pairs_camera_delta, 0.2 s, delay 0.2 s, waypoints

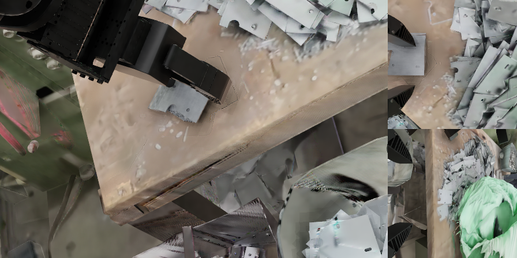R 221 -28 620, 7 -43 90, 86 -44 -28, 94. L 5 -50 877, 51 28 81, 77 28 -58, 68. Camera 702, -45 -39 -80

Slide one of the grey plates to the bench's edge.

L: position x=-4 y=-3 z=+3 rotation rx=-0.4 ry=-0.3 rz=-0.8 grip=-1
